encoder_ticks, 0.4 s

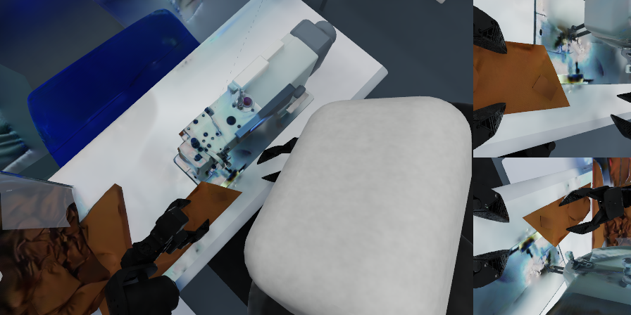R joints 47 -35 5 -128 2 9 35, 206 -97 57, 39 72 -57, 88 -47 0, 39. L joints 16 38 -16 -117 -18 19 -65, 259 120 7, 0 -63 -77, -100 0 0, 71. Camera 161 56 872, 15 -15 -98, -71 -70 0
2585,1648,2106,587,2070,2146,2448,39,2232,2486,1863,722,1842,2259,1308,71

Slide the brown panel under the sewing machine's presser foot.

2585,1648,2106,587,2070,2146,2448,41,2213,2470,1853,731,1834,2278,1309,70
